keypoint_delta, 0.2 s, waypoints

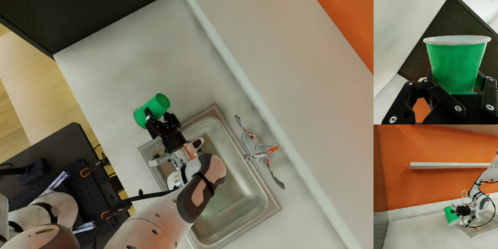R -116 736 164, -53 1 85, -53 -79 -32, 75. Camera 965, 0 99 14, 100 0 0

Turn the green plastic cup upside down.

R505506503529464519475532485
